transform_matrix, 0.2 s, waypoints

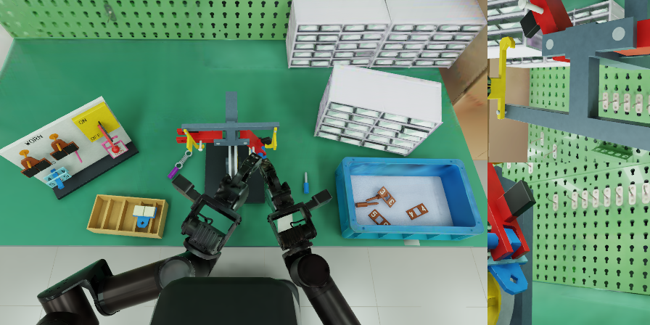R 507 -68 195, 92 38 0, 0 0 -100, 14. L 464 -40 317, 86 -51 0, 0 0 100, 0. Camera 138 -19 990, 43 1 -90, 2 -100 0
right matrix: 0.384 0.001 0.923 0.507 -0.923 -0.001 0.384 -0.068 0.001 -1.000 0.000 0.195; gripper: 0.014
left matrix: 0.512 0.001 0.859 0.464 0.859 -0.001 -0.512 -0.040 0.000 1.000 -0.001 0.317; gripper: 0.000

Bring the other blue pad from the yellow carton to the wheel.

right matrix: 0.390 -0.002 0.921 0.505 -0.921 -0.002 0.390 -0.041 0.001 -1.000 -0.002 0.185; gripper: 0.010
left matrix: 0.512 0.000 0.859 0.464 0.859 -0.002 -0.512 -0.039 0.001 1.000 -0.001 0.317
